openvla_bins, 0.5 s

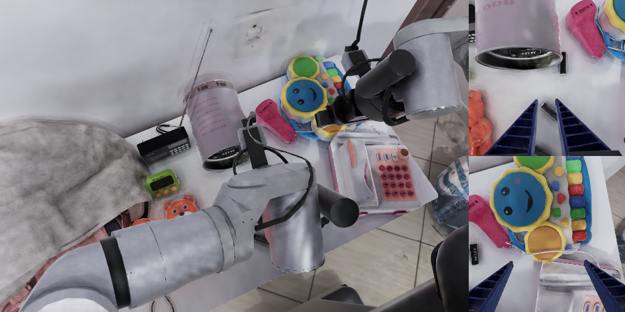R 236 -79 729, -10 7 99, 98 -18 11, 103. L 43 42 683, -11 -14 98, 97 -25 7, 26. Camera 746, 0 -37 -93

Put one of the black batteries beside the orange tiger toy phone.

128 128 128 128 128 128 255 140 119 142 134 129 128 64
